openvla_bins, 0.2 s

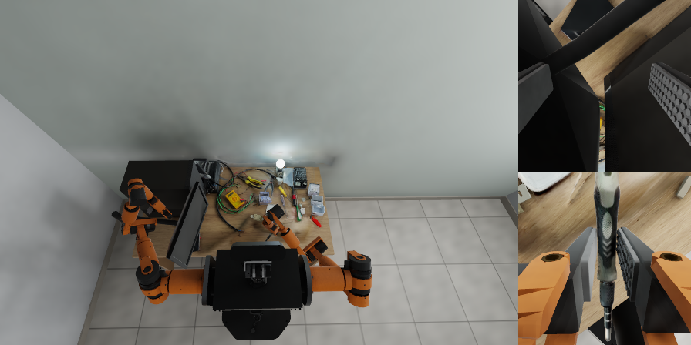R 85 361 1433, 15 40 90, 79 51 -36, 16. L -479 207 1196, 2 50 87, -76 -55 34, 72. Camera 1530, 1 -52 -86

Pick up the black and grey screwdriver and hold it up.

119 122 129 123 107 94 0 128 128 128 128 128 128 253
